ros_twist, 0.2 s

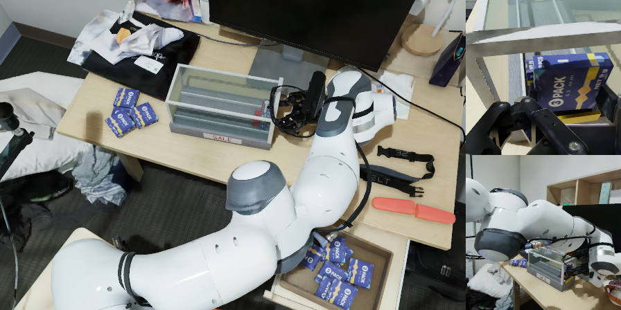R 674 -75 94, -7 86 -50, 100 7 -2, 64. Camera 49 -212 1122, 39 17 -90, 40 -92 0

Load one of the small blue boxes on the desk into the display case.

twist: {linear: {x: 0.000, y: 0.016, z: -0.013}, angular: {x: -0.01, y: -0.01, z: 0.03}}
gripper: {position: 0.063}
